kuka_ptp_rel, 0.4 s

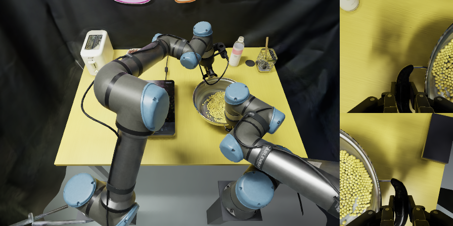R joints -45 -54 -142 -79 78 121, 274 -301 127, 7 -25 -97, -97 -25 0, 24. L joints -118 -128 -71 -61 81 47, 603 -218 125, 6 -25 -97, -97 -25 0, 24. Camera -159 -32 959, 53 2 -85, 1 -100 -3

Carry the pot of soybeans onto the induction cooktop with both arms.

R: PTP_REL {A1 1.40, A2 -2.37, A3 4.86, A4 -0.32, A5 -0.82, A6 -10.07}
R: GRIP(0.0)
L: PTP_REL {A1 5.75, A2 9.32, A3 -10.79, A4 2.55, A5 0.85, A6 -5.75}
L: GRIP(0.3)
